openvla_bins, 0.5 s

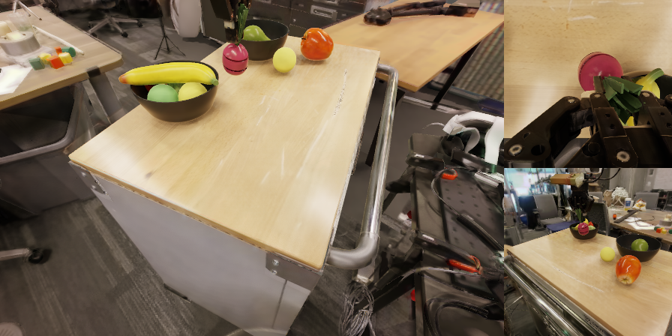R -31 -246 446, -1 68 73, -38 68 -63, 22. Camera 300, 0 -68 -73

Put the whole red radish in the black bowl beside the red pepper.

128 128 128 128 128 128 0
